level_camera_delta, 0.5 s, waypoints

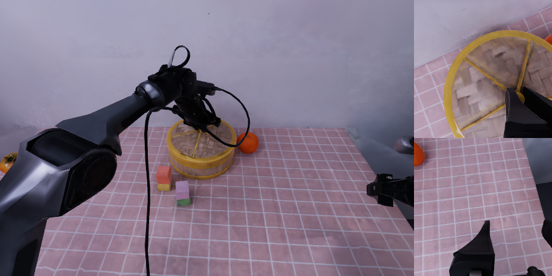R 372 359 234, 11 82 56, 98 -1 -18, 70. L -16 404 494, 19 90 40, 89 0 -45, 15. Camera 522, 0 67 74, 100 0 0

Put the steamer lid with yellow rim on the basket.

R500500500500500500501 L501505502500500500485
